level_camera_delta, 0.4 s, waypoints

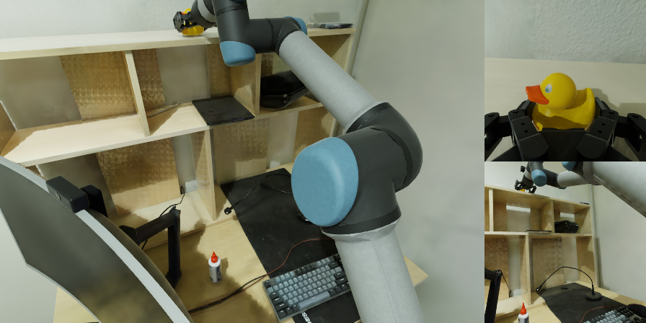R -153 81 859, -49 37 79, 85 1 52, 68. Camera 867, 0 55 83, 100 0 0

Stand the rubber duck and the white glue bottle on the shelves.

R503499501500500499517
